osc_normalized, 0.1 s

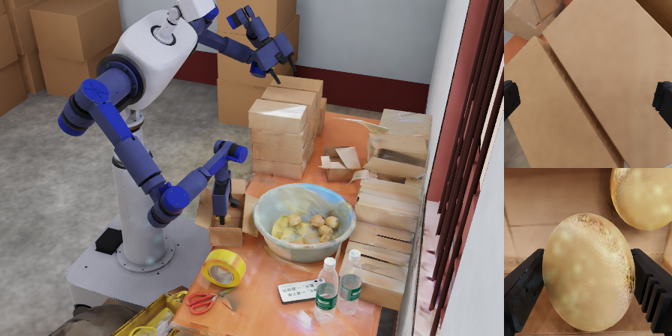R 316 -162 65, 1 0 -100, 26 -97 0, 44. L 353 422 352, 54 1 -84, -50 -80 -33, 82. Camera 923 -1533 1293, -28 78 -56, 94 34 0

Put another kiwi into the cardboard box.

[-0.004, -0.002, -0.035, 0.000, 0.000, 0.000, 0.05, 0.000, 0.000, 0.000, 0.000, 0.000, 0.000, -0.99]
